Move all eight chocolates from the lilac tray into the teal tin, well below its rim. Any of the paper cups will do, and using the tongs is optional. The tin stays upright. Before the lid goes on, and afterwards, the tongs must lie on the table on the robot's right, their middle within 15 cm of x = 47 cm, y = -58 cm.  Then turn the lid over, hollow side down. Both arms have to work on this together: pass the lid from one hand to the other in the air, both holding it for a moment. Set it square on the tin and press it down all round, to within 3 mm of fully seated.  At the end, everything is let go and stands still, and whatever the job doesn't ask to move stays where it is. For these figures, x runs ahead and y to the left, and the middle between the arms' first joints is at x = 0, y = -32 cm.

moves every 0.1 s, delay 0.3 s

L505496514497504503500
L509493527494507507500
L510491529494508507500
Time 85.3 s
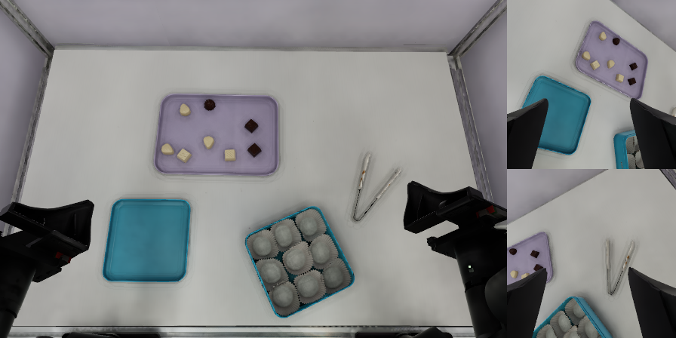C571 R567616280514533593590535474087 L428617273493542590585455528086

L511486535496510509490
L512483535498511510490
L513478540500513511493
L511476531503511508500
L510482532502511508495
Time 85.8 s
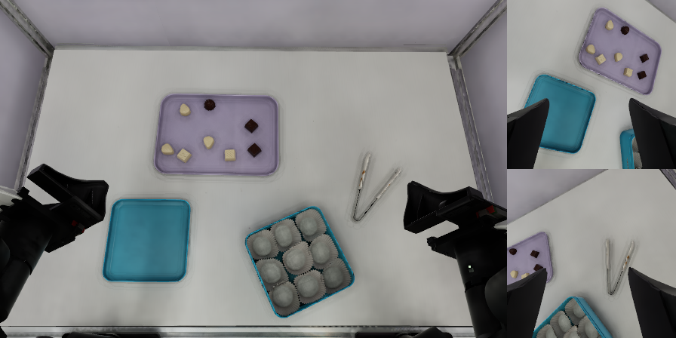C571 R567616280514533593590535474087 L431621283495554584589464529080

L512488535501511508495
L514484543502513509500
L512485536503511507500
L511490536502511507495
L512490536503511506495
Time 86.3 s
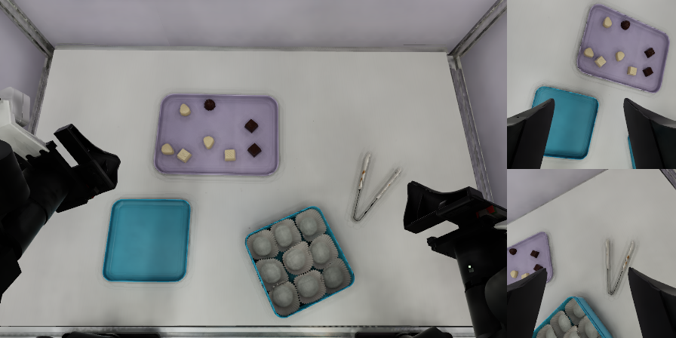C571 R567616280514533593590535474087 L434621295499561579594474521072

L514490544503513507500
L512491536503511506500
L512495535503511506495
L513495536504512505495
L515497543504513506500
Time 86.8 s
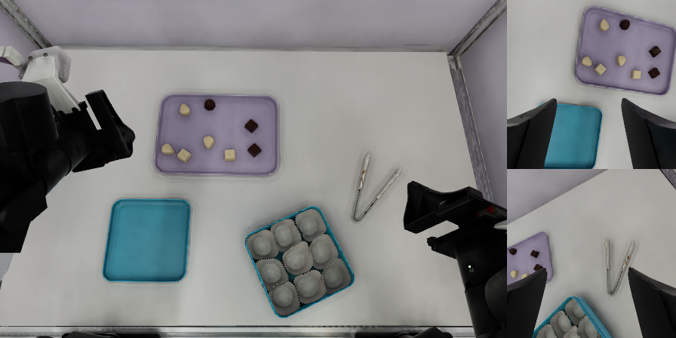C571 R567616280514533593590535474087 L438625309503567574598483512067

L513495536504511504500
L513500535503511505495
L513501535504511504495
L514503541504512505500
L512501534504510504500
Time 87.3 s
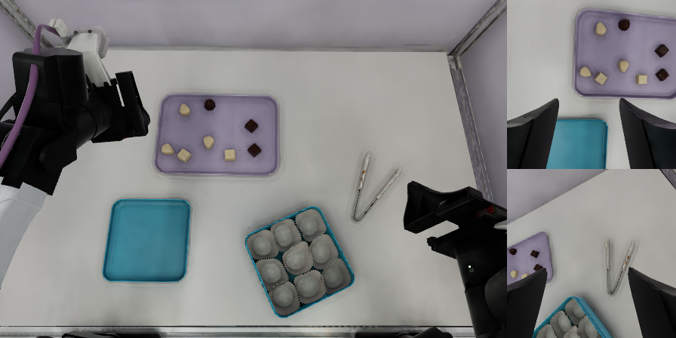C571 R567616280514533593590535474087 L441632320506572569599489502062

L512505533503511504500
L512505533504511503500
L514507539504513504500
L512505532504511503500
L512509530503511503492
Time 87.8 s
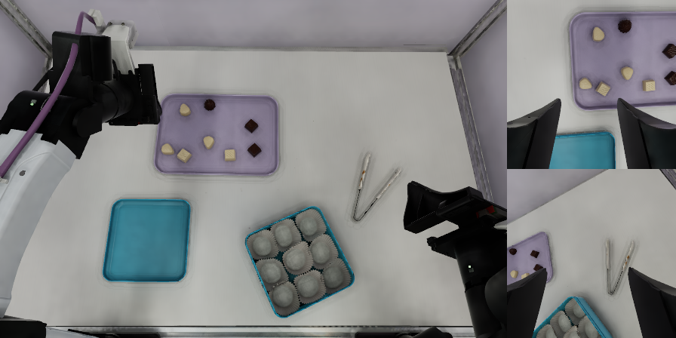C571 R567616280514533593590535474087 L444641330509576564600494493058

L512511529504511503492
L514512535504512503494
L512508530504510502500
L512512529504511502500
L512514527504511502500
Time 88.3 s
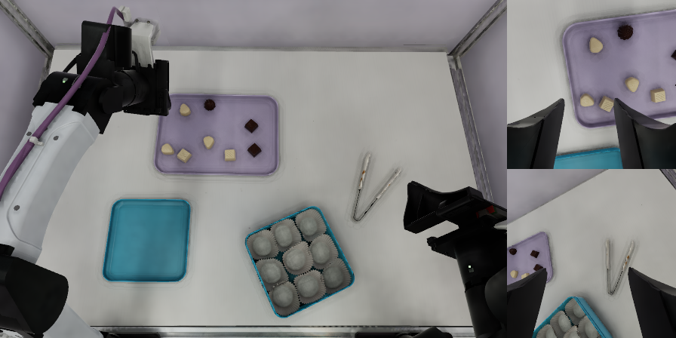C571 R567616280514533593590535474087 L447651340512579560599497483050

L514517531504512502500
L512511528505510501500
L512514524503510501494
L510512520503509501494
L510510522504508501495
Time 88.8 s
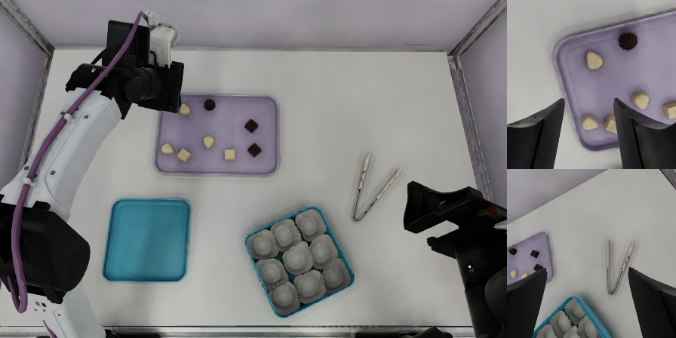C571 R567616280514533593590535474087 L450663347515582555597500474050

L509510518503508501500
L508509515503506500500
L508504514503505500500
L507500513504505499500
L507497513504504499500
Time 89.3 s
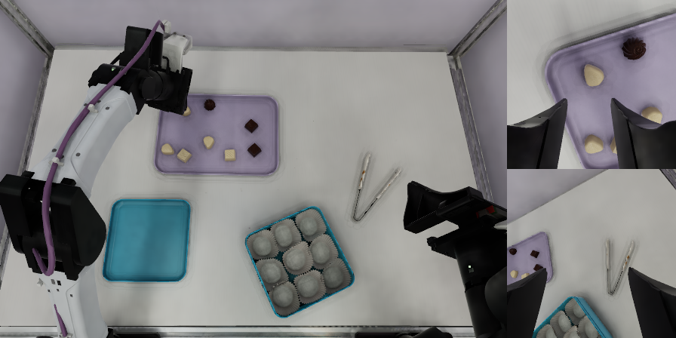C571 R567616280514533593590535474087 L451674351517585551595501468044

L507496511504504499500
L506496512504504499500
L506497512504504499500
L506498512504504499500
L506495511504503499500
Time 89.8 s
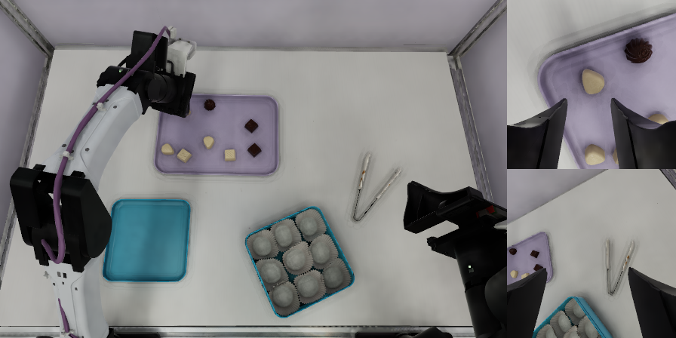C571 R567616280514533593590535474087 L452679352517586548594500466044

L506492511505503499500
L506489511505503499500
L506487512506503499500
L506487511506503499500
L506488511505503499500
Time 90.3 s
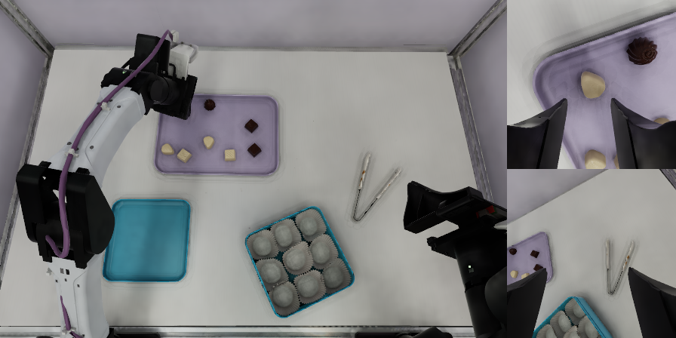C571 R567616280514533593590535474087 L452682352517587546594500466044

L505488510505503499500
L504491508504502499500
L502498503
hold
L500502498
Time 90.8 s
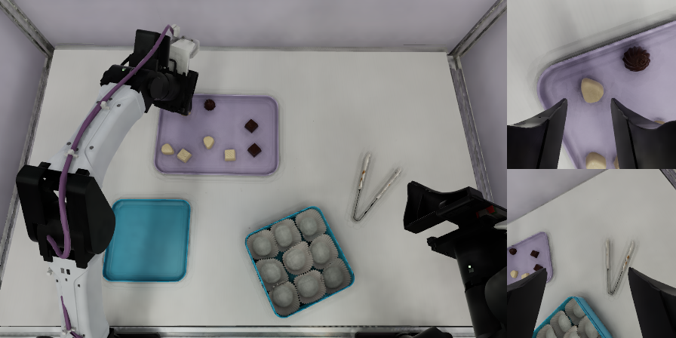C571 R567616280514533593590535474087 L453679355519585550593501464044

L499502498
L499502498
L499502498
L499502498
L499502498
L499502498
L499502498
L500509498498500500500
L501516499497500501500
L502522499496500501500
L502526499495500501500
L502522500496500501500
L502513502
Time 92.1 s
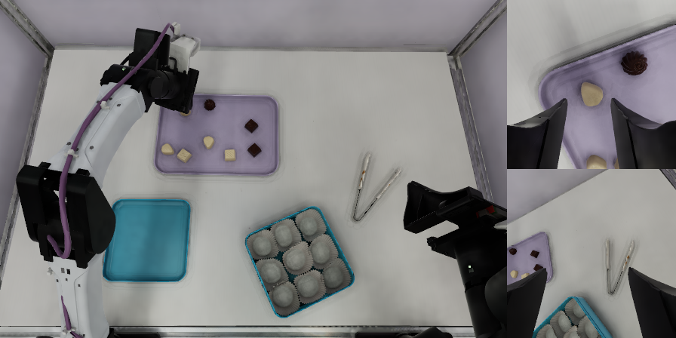C571 R567616280514533593590535474087 L454679355519584550593501463044

L501503504
L501500504
L501500504
L501500504
L501500504
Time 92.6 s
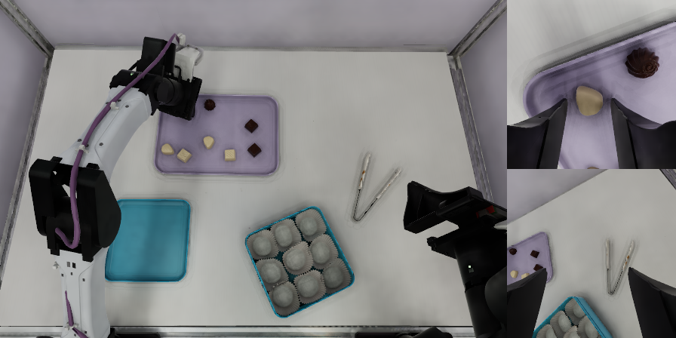C571 R567616280514533593590535474087 L454686354519587546593500463044

L501500504
L501500504500500500465
L501500503500500500465
L500500501499500501474
L499500498499500501483
L499500497499500501483
L499501496498500501483
L499482497502500500490
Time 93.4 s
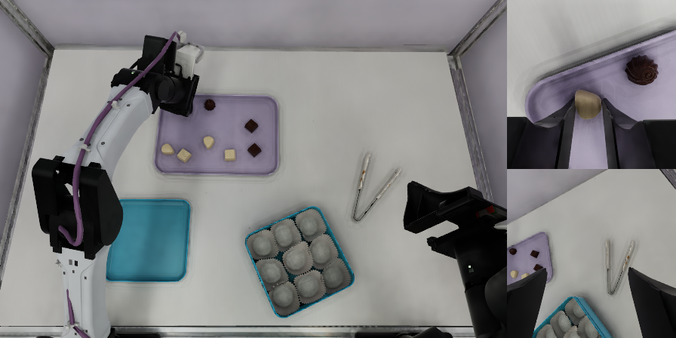C571 R567616280514533593590535474087 L454686356519586547593500463026

L499462498505500499490
L504440495509501498490
L509419492513501497490
L509423494513501497490
L518433489512503497490
L524454482508504498490
L530471474504505499490
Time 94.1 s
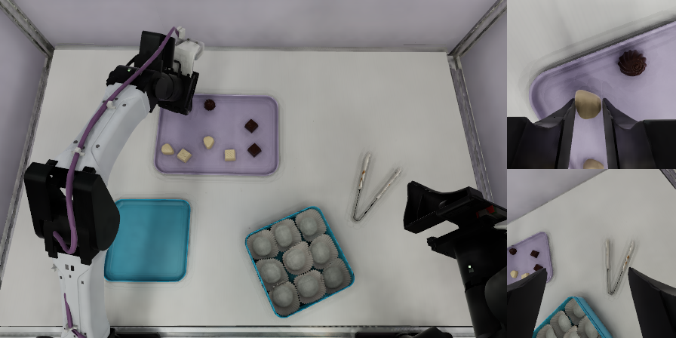C571 R567616280514533593590535474087 L456678355520584550592501462026

L524478480503504499490
L525475481505504498490
L524473480505504498490
L527473474505504498490
L522472482506502497490
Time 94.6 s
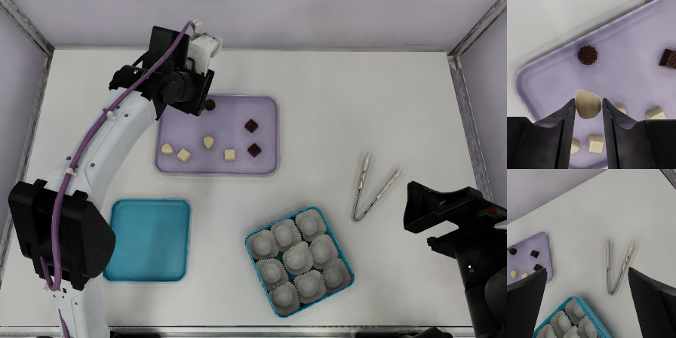C571 R567616280514533593590535474087 L467667348525582552589502454026

L527473479506503497490
L527474478506503496490
L528476473505504496490
L520476480505502496490
L522475479506503496490
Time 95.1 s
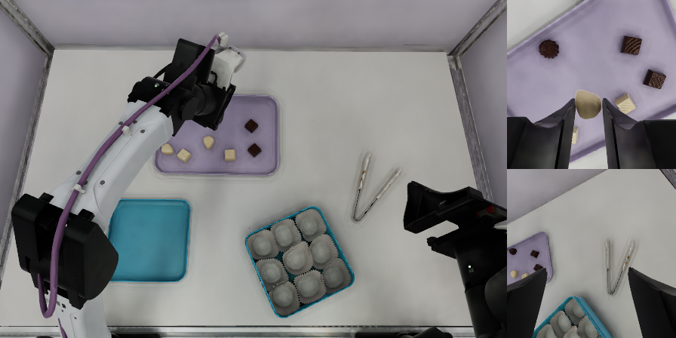C571 R567616280514533593590535474087 L478665338529583548584502446026

L523476477506503496490
L525478470505504496490
L520477477506503496490
L521477475506503495490
L520478474506503495490
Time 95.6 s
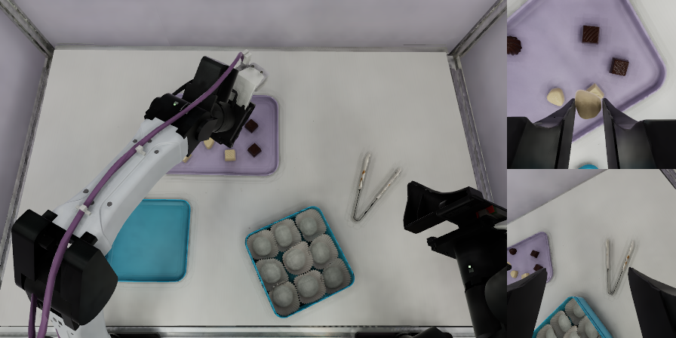C571 R567617280514533593590535474087 L487664328533583545579501439026

L521480469505504495490
L516480477505502495490
L518480474505503495490
L516481472505504495490
L517483465504504496490
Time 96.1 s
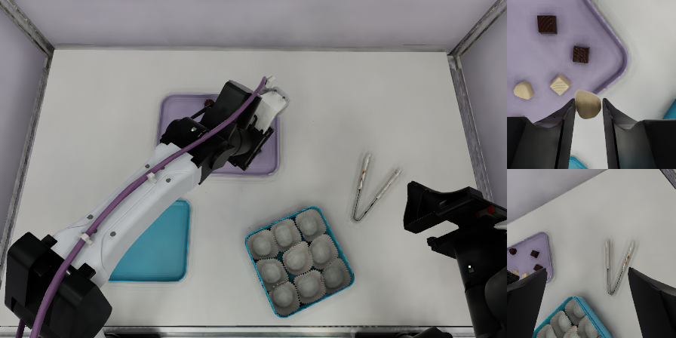C571 R567617280514533593590535474087 L496663315537583541573501432026

L513483473504503496490
L514483471504503495490
L512485470504504495490
L511487464503504495490
L509485472504503495490
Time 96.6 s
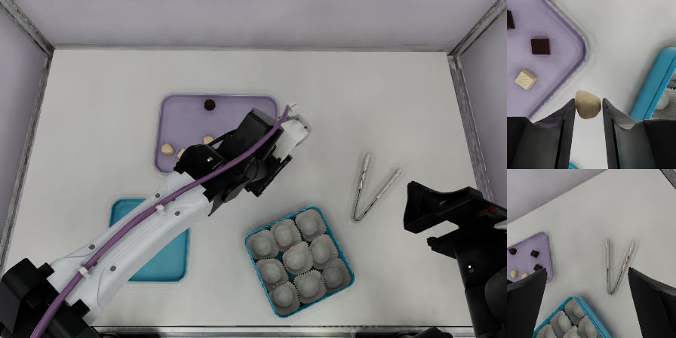C571 R567617280514533593590535474087 L504662302541583537566501425026

L511485470504504495490
L509487469504504495490
L508490463503504495490
L506489471503503495490
L506489469503503494490
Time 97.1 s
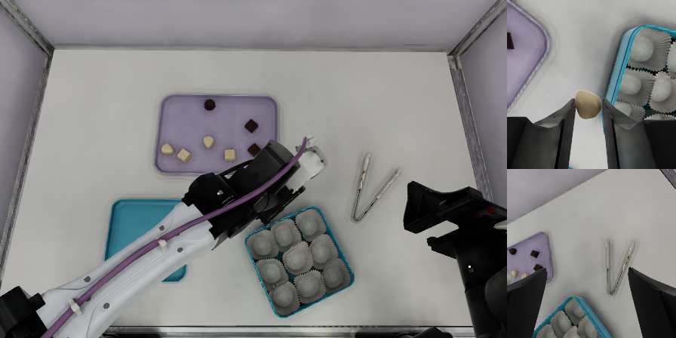C571 R567617280514533593590535474087 L508662288544584533559501419026

L504490469503503494490
L502493462502504495490
L503492470503503495490
L503493469503504495490
L501495471502504495490
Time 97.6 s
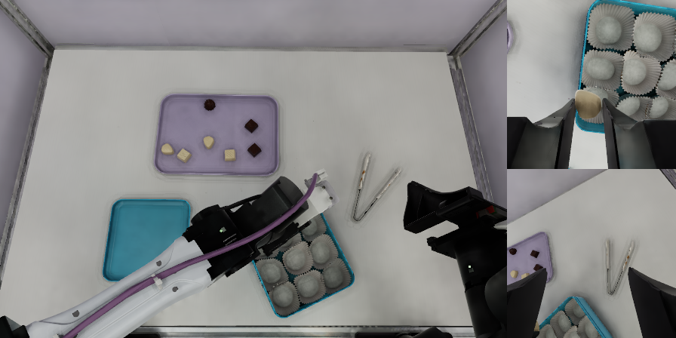C571 R567617280514533593590535474087 L510663274547584528551500414026

L498498471502503496490
L499497473502503496490
L500494483502501495490
L500499492501499496490
L500502498501498497490
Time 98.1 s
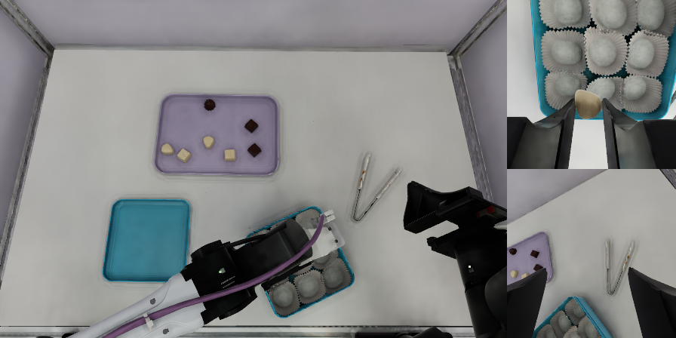C571 R567617280514533593590535474087 L511664259549584523542500409026

L499506499500497498490
L499507499500498499490
L499509499500498500490
L500511499
L500513498499498501490
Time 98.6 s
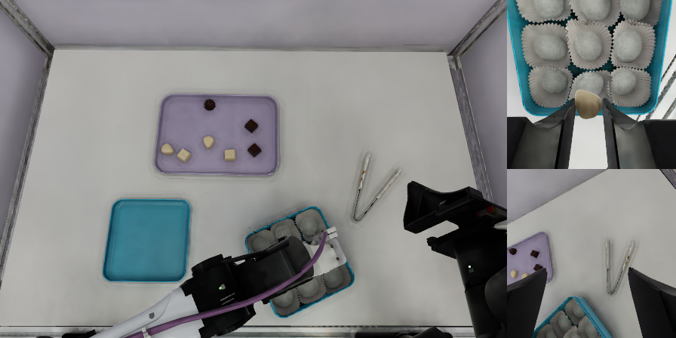C571 R567617280514533593590535474087 L511665255549585521539500408026

L499515498
L499511499499498501490
L499508500
L499505501
L499504501
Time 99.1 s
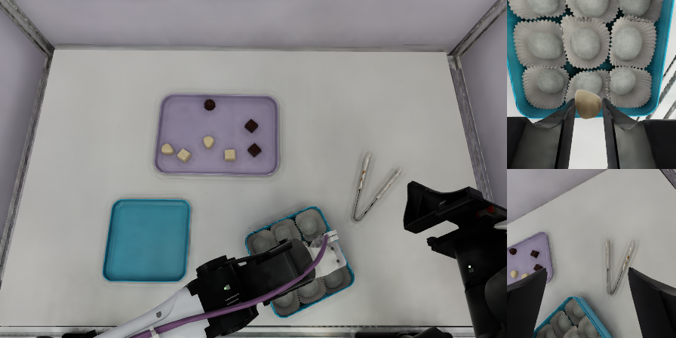C571 R567617280514533593590535474087 L511668254547586520539500408026

L499503501
L499503501
L499503501
L499502501
hold
L501498502
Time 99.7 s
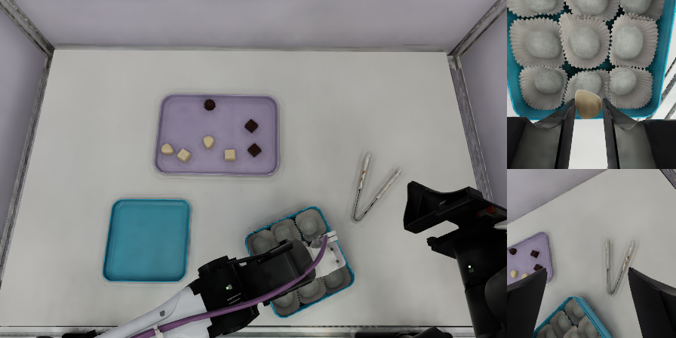C571 R567617280514533593590535474087 L510669254547586519539500408026

L501498501
hold
hold
hold
L500504500500500501490
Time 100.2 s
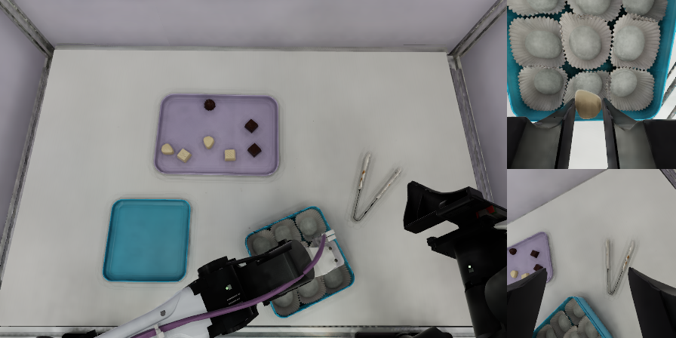C571 R567617280514533593590535474087 L510670254547586520540500408026

L500510500499500503490
L501517500498500505490
L501523500497500506490
L501525500497500507490
L503522501498500506490
L504515501498500504490
L505511502
L506505502
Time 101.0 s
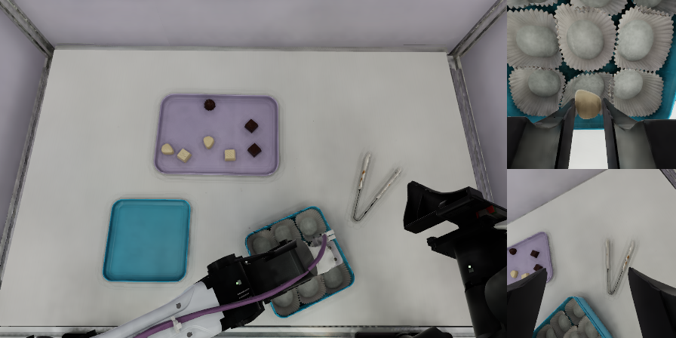C571 R567617280514533593590535474087 L510676254542589518541500409026

L507501502
L506500501500500500514
L505500501500500500508
L505500501500500501507
L505500501
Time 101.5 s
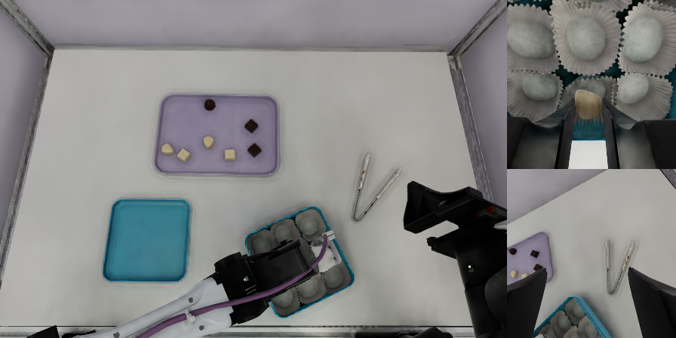C571 R567617280514533593590535474087 L510680254539590517541500409026

L505498501
L502497500
L499498500
L498495500500500499500
L497491499501500498500
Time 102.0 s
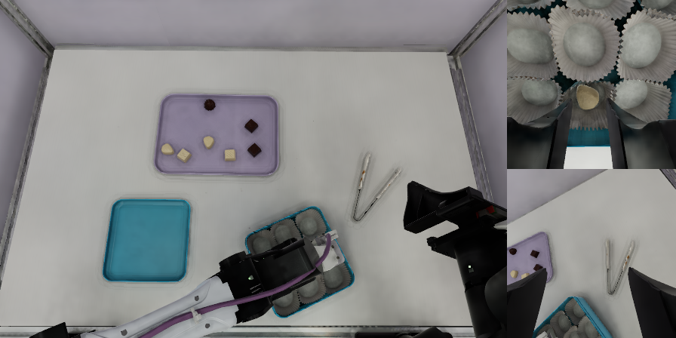C571 R567617280514533593590535474087 L511680254539590517541500409034

L497482499502500496500
L497473499503500493500
L497455500505500488500
L497442501507499484500
L497450514506495487500
L497465527504490491500
L498482539502486495500
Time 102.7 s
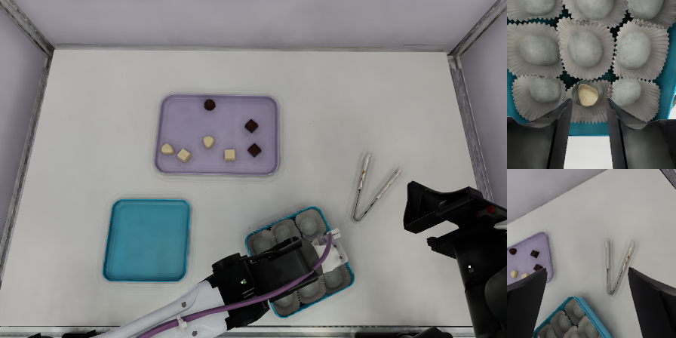C571 R567617280514533593590535474087 L513672255546586521541500409034

L498490549501484497500
L498495551501483498500
L499498550501484499500
L498500538500487499500
L497499538501487499500
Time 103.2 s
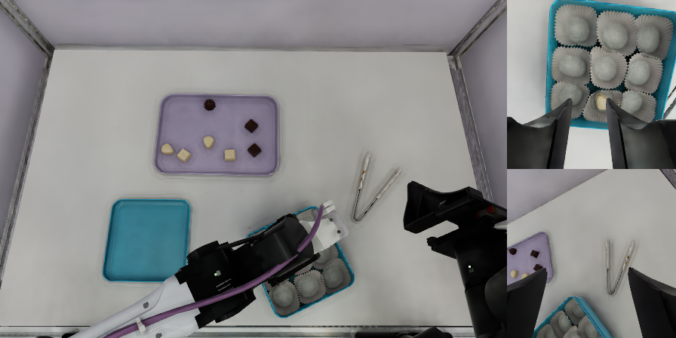C571 R567617280514533593590535474087 L514659266553579532552500414034

L495499541501487499500
L494498548501485498500
L493499541501487499500
L490501540501487499500
L490501540501487499500
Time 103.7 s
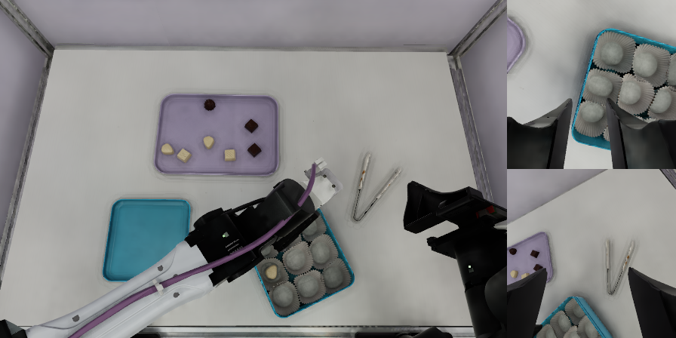C571 R567617280514533593590535474087 L514659281548578540565500424034

L489500547501485498500
L489500541501487499500
L486501540501487499505
L485502540501487499505
L483502545502486499500
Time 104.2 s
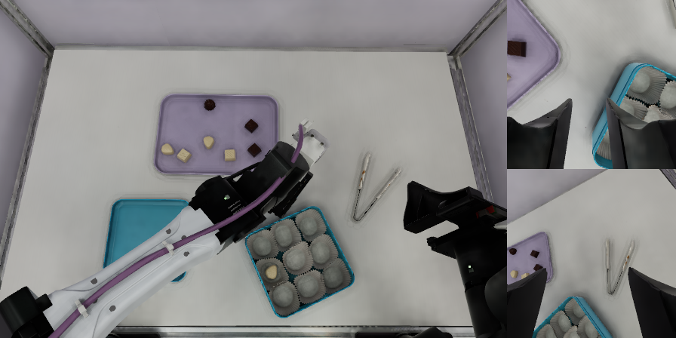C571 R567617280514533593590535474087 L512659296542577548576499435034

L483503538501488499500
L480504538501487499500
L480503539502487499500
L479502545502486498500
L481502538502488499500
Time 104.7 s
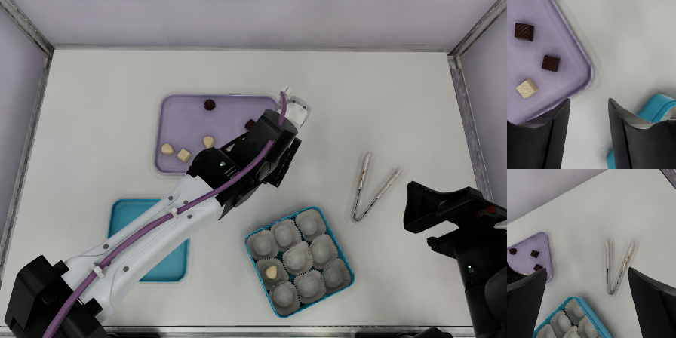C571 R567617280514533593590535474087 L507660311535576555585499448038

L478503538502488499500
L476503537502488499500
L474503542502486499500
L476503536502488499500
L473505535502487499500
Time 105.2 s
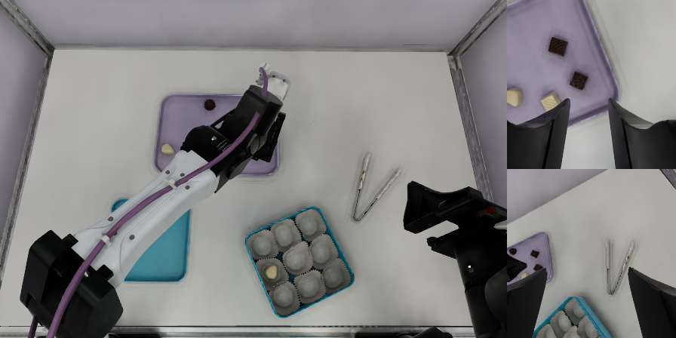C571 R567617280514533593590535474087 L501662324528575560592498460038

L471506533502488499500
L470505539502487499500
L473504534502488499500
L470504534503488499500
L468506531502488499500
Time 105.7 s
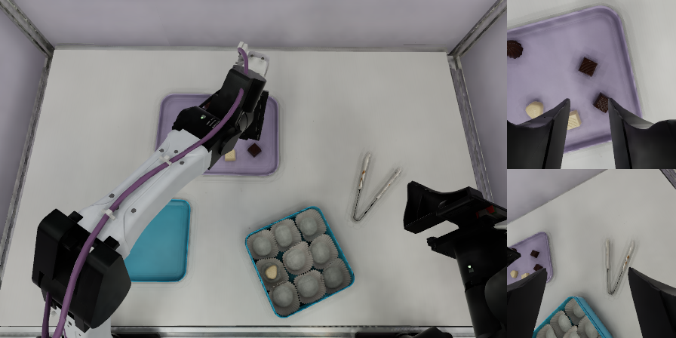C571 R567617280514533593590535474087 L493664336520574565596498473038

L466505535503487499500
L470504532503488499500
L467508531502488499505
L469510527502489500505
L471510527502490500500
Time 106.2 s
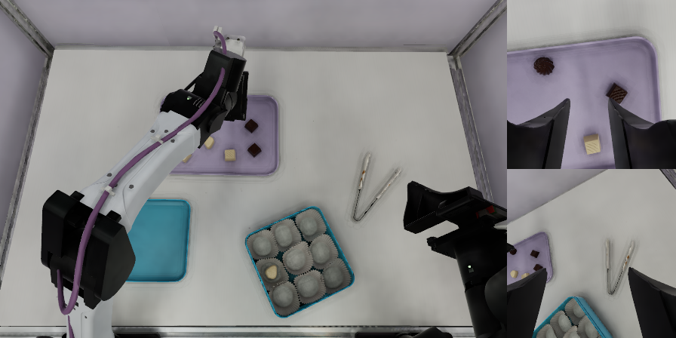C571 R567617280514533593590535474087 L484666348512572568599497487038

L472511524501490500500
L479506518502493500500
L485507512501494500500
L489509508500496501500
L491512507500497501500
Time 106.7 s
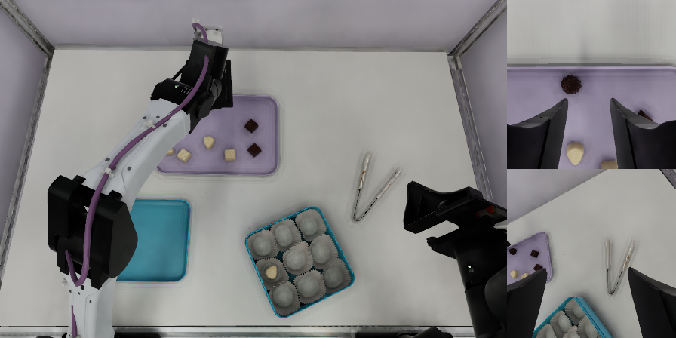C571 R567617280514533593590535474087 L474671356504572569600496498043

L490514507499497501500
L489512506499497501500
L489510507500497501500
L488508508500497501500
L488508508500497501500
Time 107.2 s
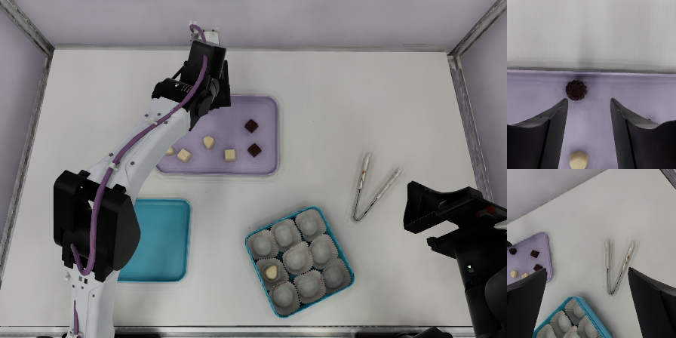C571 R567617280514533593590535474087 L473674358502573568600497500043

L489506508500497501500
L489504506
L490502505
L490501503
L490500503
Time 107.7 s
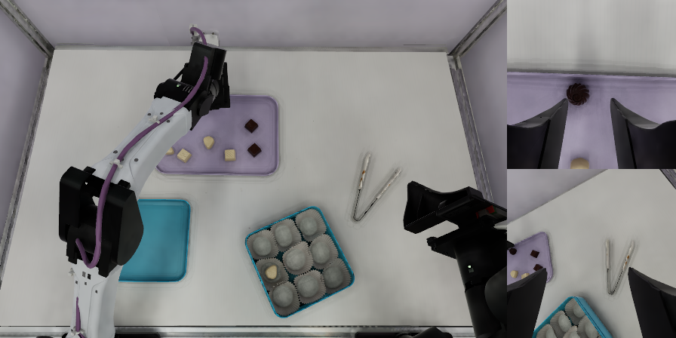C571 R567617280514533593590535474087 L472678359501574567600497501043

L490501503
L491501503
L493501502
L497501501
hold
L502501499
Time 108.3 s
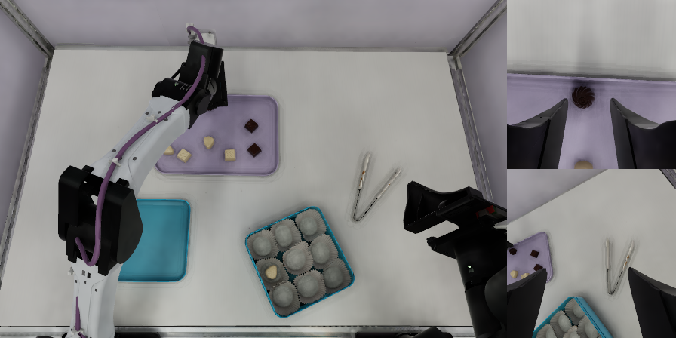C571 R567617280514533593590535474087 L470678360499574567600498503043

L502501499
L502500499
L502500499
L502500499
L502500499
L502500499
L502500499
L500507500
L499515500498500500500
L498520500497500501500
L499525500497500501500
L499521501
L499513502499500500500
L500505504
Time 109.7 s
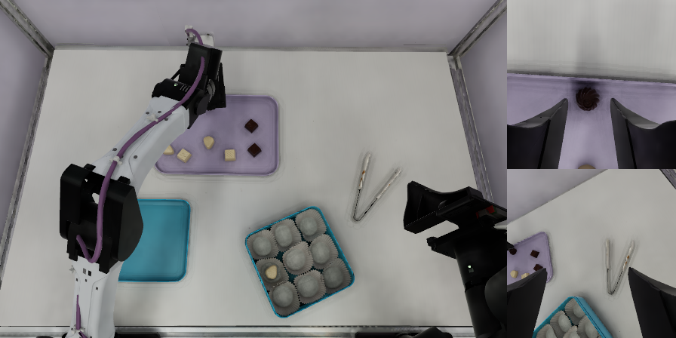C571 R567617280514533593590535474087 L469681359498575566600499504043

L500502504
L500500504
L500500504
L500500504
L500500504
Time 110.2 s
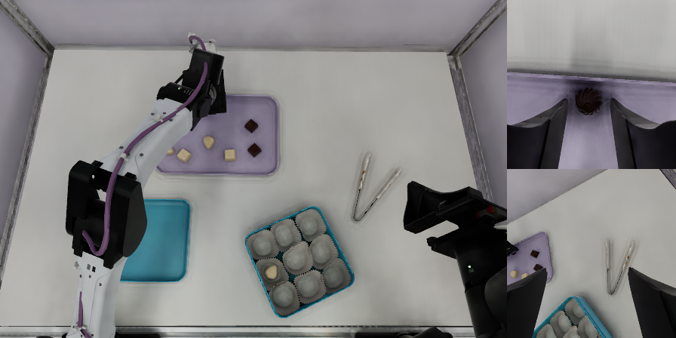C571 R567617280514533593590535474087 L469686359497577564600500504043

L500500504501500499466
L500500503501500499466
L500500502501500500475
L499500501500500500481
L499500501500500500481
L499500501500500500481
L499482501503500499490
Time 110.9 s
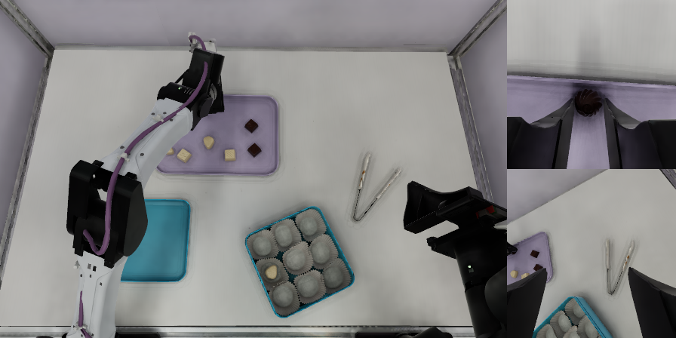C571 R567617280514533593590535474087 L469686360498577564600500504029

L499463502506500498490
L503442499509501496490
L508420495513502495490
L508423495512502495490
L519430487511506496490
L528448479508509497490
L537466469504513498490
L544476462502516499490
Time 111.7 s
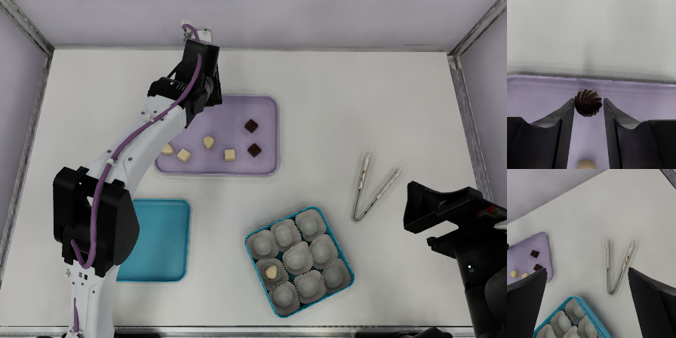C571 R567617280514533593590535474087 L469673360500571570600497504029

L546475462503517499490
L544472463504517499490
L532471474505513499490
L530471473505513499490
L530474469505514499490
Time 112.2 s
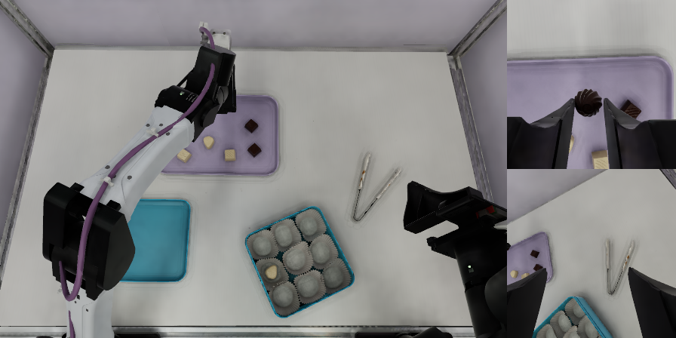C571 R567617280514533593590535474087 L481667351509571570600495492029

L533477462504515500490
L527476469504513499490
L531474467505514498490
L530475465505515498490
L530477459504516499490
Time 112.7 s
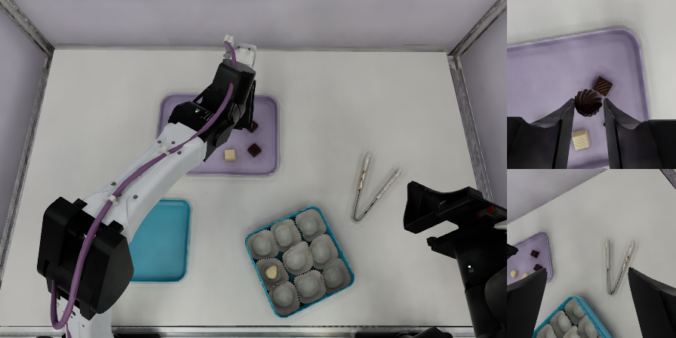C571 R567617280514533593590535474087 L492666341518570569598496478029

L523477468505513499490
L526477465505514498490
L525479462505515498490
L527481456504516499490
L521479465504513498490
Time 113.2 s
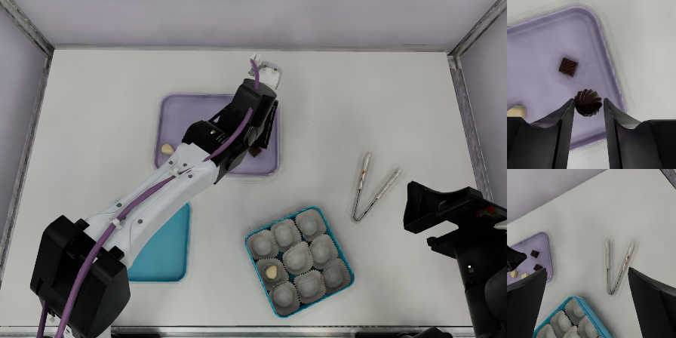C571 R567617280514533593590535474087 L502664330528570566593496465029

L523479463505515498490
L521481460504515498490
L521483453504517498490
L517482463504514498490
L518482460504515498490
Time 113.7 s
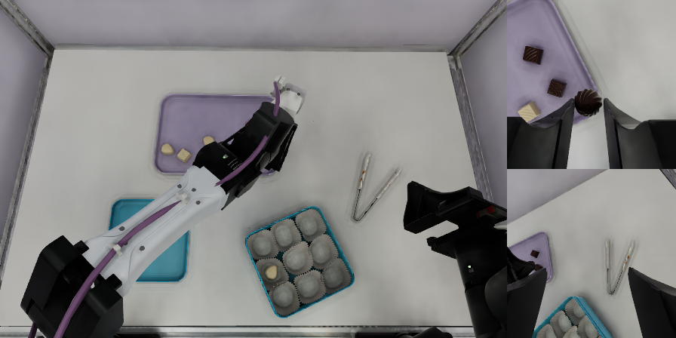C571 R567617280514533593590535474087 L510663318537569562588496452029

L517483459505515497490
L516486451504517498490
L513485461504514498490
L515484459504515497490
L513485458504515497490
